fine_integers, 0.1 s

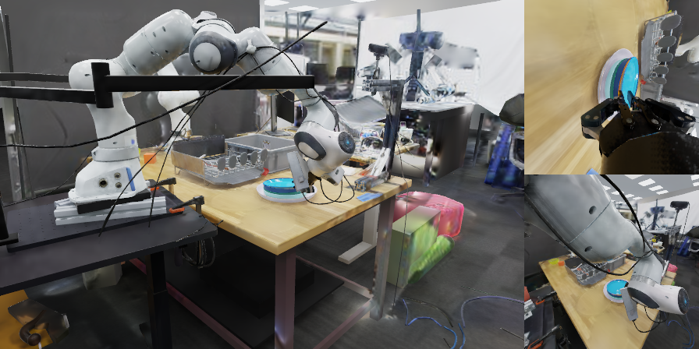R 588 -143 72, 10 79 -60, 11 59 80, 17. Camera -220 -1120 476, 53 80 -28, 83 -56 0
58760,-14304,7173,2262,27657,13826,1684

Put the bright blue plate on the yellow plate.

59167,-14342,7089,2295,27663,13852,1689
